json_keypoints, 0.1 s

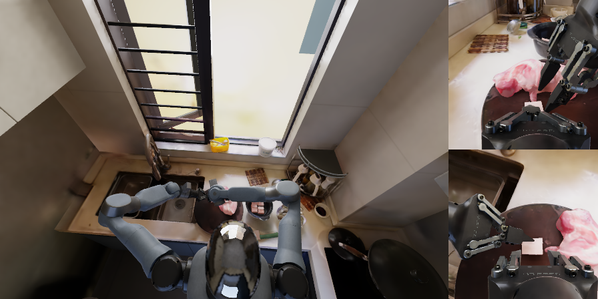R 456 113 299, 32 12 -94, 36 -93 0, 44. L 477 128 280, 19 -80 -57, -97 -23 0, 0. Camera -56 25 1433, 64 4 -76, 8 -100 2
{"right": {"points": [417.8, 99.2, 411.4, 444.5, 143.2, 298.4, 467.3, 83.7, 298.6]}, "left": {"points": [454.5, 224.1, 348.4, 467.4, 125.9, 279.8, 486.8, 130.6, 279.8]}}

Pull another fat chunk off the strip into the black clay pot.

{"right": {"points": [417.5, 101.2, 404.4, 444.6, 145.3, 291.5, 467.3, 85.4, 291.7]}}
